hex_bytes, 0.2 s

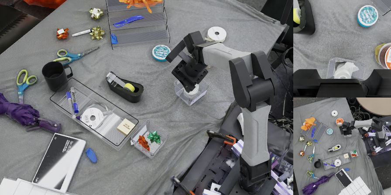R 173 1080 730, -26 94 22, 62 -2 78, 47. Camera 1151, 0 85 53, 100 0 0

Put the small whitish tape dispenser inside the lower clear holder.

7F6800825800800800700
